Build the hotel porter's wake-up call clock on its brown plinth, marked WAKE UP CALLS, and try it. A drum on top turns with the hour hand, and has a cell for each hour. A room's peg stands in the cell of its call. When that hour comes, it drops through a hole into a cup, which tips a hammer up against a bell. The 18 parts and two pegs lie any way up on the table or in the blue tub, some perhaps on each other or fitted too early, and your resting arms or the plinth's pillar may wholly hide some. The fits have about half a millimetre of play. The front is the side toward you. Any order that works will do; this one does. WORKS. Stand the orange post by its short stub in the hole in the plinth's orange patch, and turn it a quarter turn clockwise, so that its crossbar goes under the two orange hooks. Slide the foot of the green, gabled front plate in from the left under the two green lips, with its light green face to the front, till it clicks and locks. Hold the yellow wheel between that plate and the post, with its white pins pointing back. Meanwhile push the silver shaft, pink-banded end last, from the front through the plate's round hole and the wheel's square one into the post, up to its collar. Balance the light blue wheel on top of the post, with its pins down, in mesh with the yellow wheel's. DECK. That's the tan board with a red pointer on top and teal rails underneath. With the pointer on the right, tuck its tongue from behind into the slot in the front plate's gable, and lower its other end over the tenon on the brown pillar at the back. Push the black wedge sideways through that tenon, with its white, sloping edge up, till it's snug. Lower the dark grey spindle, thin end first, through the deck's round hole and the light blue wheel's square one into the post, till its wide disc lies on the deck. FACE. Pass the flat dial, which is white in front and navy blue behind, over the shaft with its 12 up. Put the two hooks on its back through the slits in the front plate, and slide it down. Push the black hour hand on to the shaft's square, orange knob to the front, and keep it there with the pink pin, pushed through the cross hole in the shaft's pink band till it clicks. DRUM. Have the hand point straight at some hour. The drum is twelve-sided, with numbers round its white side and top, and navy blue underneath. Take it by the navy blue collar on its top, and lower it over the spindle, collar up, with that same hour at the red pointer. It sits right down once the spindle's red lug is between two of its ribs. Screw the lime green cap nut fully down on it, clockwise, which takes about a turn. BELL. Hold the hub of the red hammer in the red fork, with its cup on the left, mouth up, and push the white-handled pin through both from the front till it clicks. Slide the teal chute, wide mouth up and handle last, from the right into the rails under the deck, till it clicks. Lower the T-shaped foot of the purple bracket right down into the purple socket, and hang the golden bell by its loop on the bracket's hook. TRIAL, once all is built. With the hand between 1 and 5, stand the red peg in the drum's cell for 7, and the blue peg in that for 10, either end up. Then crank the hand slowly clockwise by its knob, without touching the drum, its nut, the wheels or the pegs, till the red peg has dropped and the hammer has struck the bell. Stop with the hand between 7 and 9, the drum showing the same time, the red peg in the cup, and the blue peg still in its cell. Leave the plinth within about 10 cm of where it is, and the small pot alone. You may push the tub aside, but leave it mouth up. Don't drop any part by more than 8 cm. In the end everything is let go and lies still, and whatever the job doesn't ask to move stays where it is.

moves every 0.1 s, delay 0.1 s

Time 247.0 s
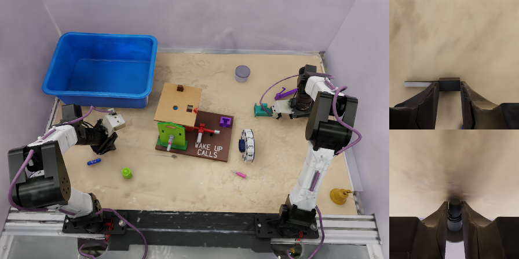C562 R617739395523597505483499599016 L430735357550581531553499415027

R502474499 L501475500
R502468501 L502468504
R503464505 L502463510504501498490
R502469507503500498490 L502465514505502497490
R502476505 L503471512505502497490
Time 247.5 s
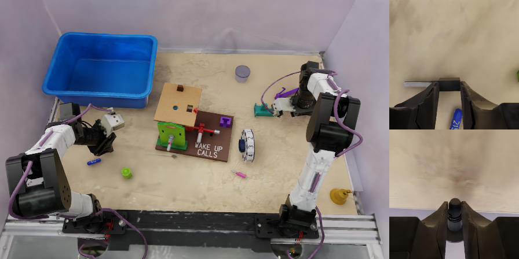C562 R616733394522598504483500599016 L429730353548583528554497416027

R502484504 L503478511505502497490
R503489504 L503482512505502497490
R504489506 L502482514506502497490
R504489507 L502482516507502497490
R504489507 L502482517508501498490
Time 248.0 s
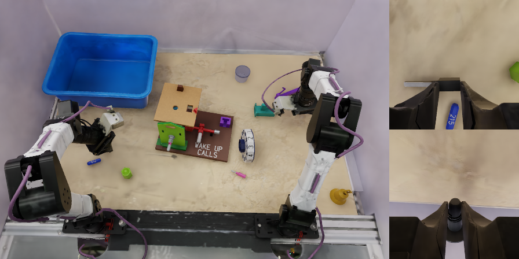C562 R615731393521598503483500599016 L430728352548584525554494416027

R503490507 L502483517508502498490
R503490507 L502484516508501498490
R503493504 L503488512506502497490
R503496502 L504493507504501497490
R502498500 L503497504503501498490
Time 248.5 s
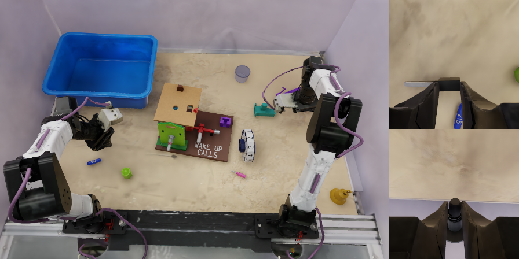C562 R616729395522597506483498598015 L429724356549582529554498416027

L502499502
hold
hold
hold
L500502498
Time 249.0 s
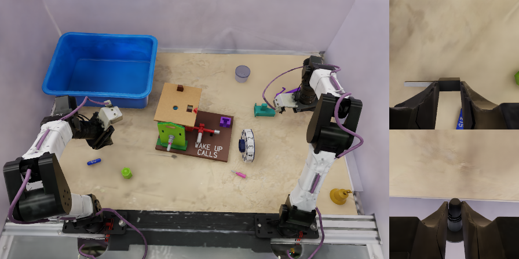C562 R616728395523597506483498599015 L430723357550581531553499415027

L500502498
L500502498
L500502498
L500502498
L500502498
R492495501504503505490 L505497496494496496490
R483489502508507509490 L510492494489492492490
R466475503517512514490 L520477495480484486490
R453465503523517518490 L529463498473478480490
R433458503529518521490 L537449503467473477490
R419454509535518523490 L541446501462469475490
